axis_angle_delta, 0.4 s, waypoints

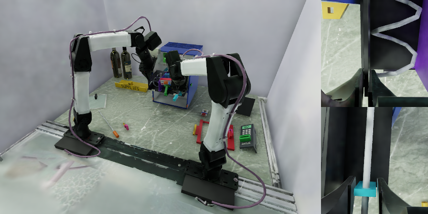R 339 -83 172, 78 2 -63, 3 -100 -1, 18. L 358 101 207, 53 -1 -85, -2 -100 0, 4. Camera -447 -266 627, 77 29 -58, 35 -94 0

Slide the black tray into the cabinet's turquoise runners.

right position: 1.7 -0.1 0.4; rotation: -0.01 -0.83 -0.55 0.7; gripper: 0.0
left position: 1.7 0.0 0.4; rotation: 0.81 0.47 -0.36 0.6; gripper: 0.0
